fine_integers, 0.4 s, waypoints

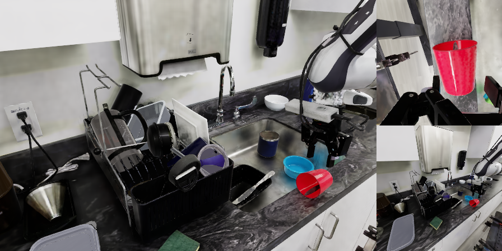R 373 -159 255, -14 12 -98, 94 -29 -17, 62. Camera 184 516 690, 66 -58 -48, -67 -75 -1
37319,-15941,25544,-23940,-17507,636,6161

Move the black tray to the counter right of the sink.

45370,-20435,21544,-25285,-11231,1566,4388
